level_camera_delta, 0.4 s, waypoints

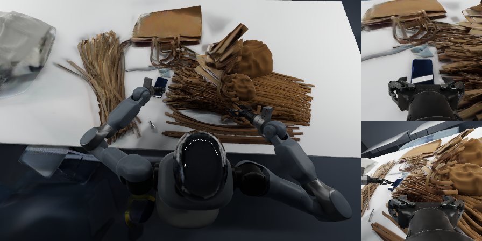R 291 997 432, -47 57 67, 88 38 30, 103. L -180 1156 658, 20 76 61, 95 -1 -30, 103. Camera 1215, -2 95 33, 100 2 0

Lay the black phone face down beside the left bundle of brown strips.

R489489519498500505500 L510524552500499501500
